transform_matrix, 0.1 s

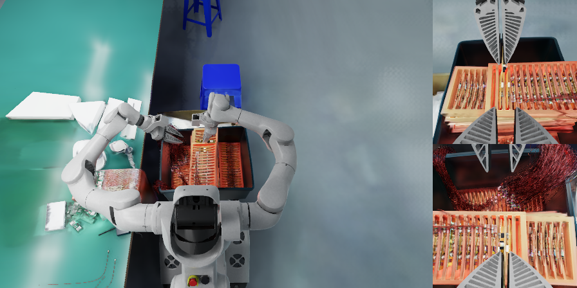R 498 -7 1, -2 20 -98, 100 -2 -3, 6. L 493 125 19, -1 -69 -73, -100 2 0, 23. Camera -178 -40 1203, 48 -2 -88, -2 -100 2
right matrix: 0.025 0.999 -0.022 0.498 0.980 -0.020 0.196 -0.007 0.195 -0.026 -0.980 0.001; gripper: 0.006
left matrix: -0.012 -1.000 -0.012 0.493 -0.726 0.017 -0.687 0.125 0.687 0.000 -0.726 0.019; gripper: 0.023

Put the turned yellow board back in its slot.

right matrix: 0.015 1.000 -0.003 0.519 0.999 -0.015 0.053 0.005 0.052 -0.003 -0.999 -0.021; gripper: 0.000
left matrix: -0.014 -1.000 -0.011 0.500 -0.736 0.017 -0.676 0.126 0.676 -0.001 -0.737 0.018; gripper: 0.024
